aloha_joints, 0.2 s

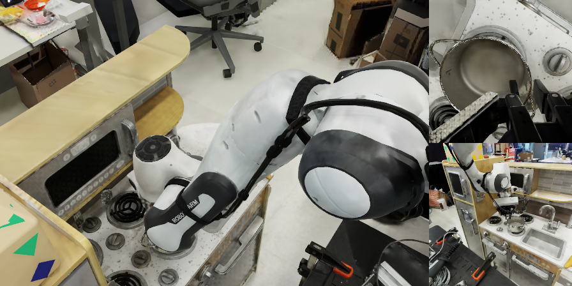R joints 6 52 -3 -97 -8 154 -24, 673 35 182, 8 -9 -99, -57 81 -12, 24. Camera 230 404 1045, 45 -56 -70, -78 -63 0
[0.110, 0.916, -0.049, -1.687, -0.135, 2.684, -0.415, 0.27]

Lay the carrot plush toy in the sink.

[-0.019, 0.860, -0.034, -1.743, -0.116, 2.684, -0.539, 0.27]
